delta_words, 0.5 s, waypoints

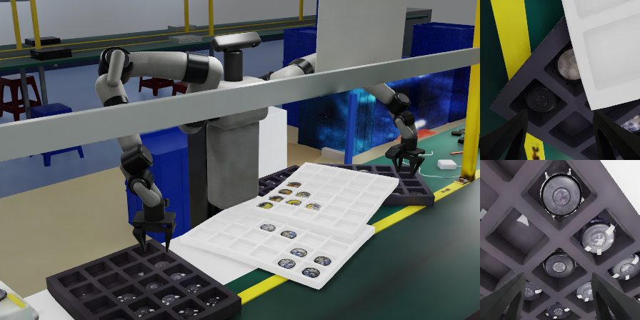R -223 717 1289, -1 100 1, 100 1 -5, 57. L 596 720 1845, 0 100 0, -64 0 77, 57. Base. Camera 833, 0 34 94, 100 0 0

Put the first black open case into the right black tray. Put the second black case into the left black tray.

done
